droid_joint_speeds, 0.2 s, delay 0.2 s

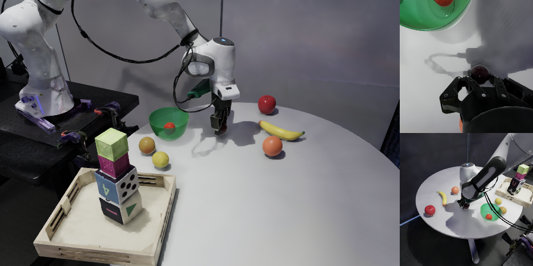R joints 17 46 0 -102 1 149 21, 622 184 27, 0 0 -100, 6 100 0, 53. Camera 954 -795 721, -32 76 -57, 92 39 0

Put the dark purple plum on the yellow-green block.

[-0.24, -0.55, -0.08, -0.45, 0.03, -0.11, -0.13, 0.86]
